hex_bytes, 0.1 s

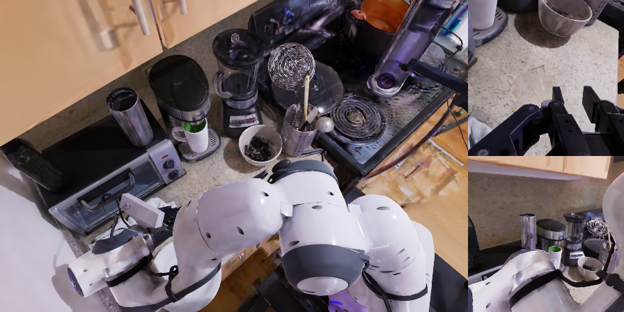R -136 855 264, 56 55 62, 83 -30 -48, 28. Camera 1006, 0 89 46, 100 0 0

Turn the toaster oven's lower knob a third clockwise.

81E7EB82185086373DAE6
